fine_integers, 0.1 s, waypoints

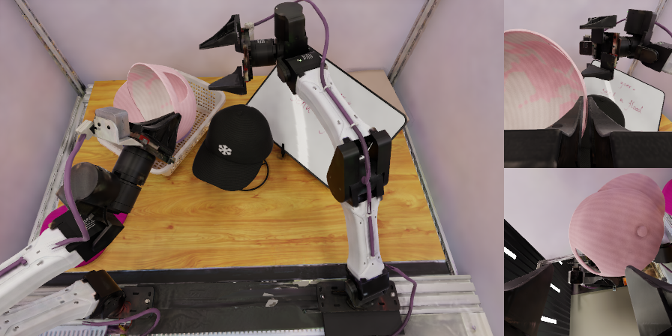R 429 33 382, -5 100 -4, -27 -6 -96, 85. L 290 100 384, 88 -39 26, -44 -87 21, 3. Camera -84 -48 847, 49 0 -87, -3 -100 -1
42893,3341,38205,-16095,1865,2555,8520,29015,9976,38377,16552,-1670,20563,286

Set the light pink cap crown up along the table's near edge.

43010,3353,37494,-16176,2117,2827,8520,26965,10821,41589,14517,-1573,21639,0
